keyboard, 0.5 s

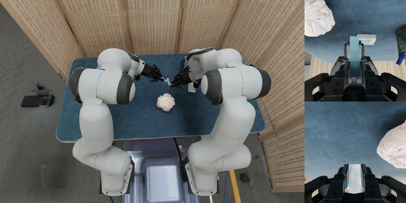R 119 1014 667, -74 67 7, -10 0 -100, 18. L 47 952 676, 83 56 -7, 9 0 100, 16. Camera 1126, -1 89 46, 100 2 0

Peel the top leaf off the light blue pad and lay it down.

R> x18 L> d1
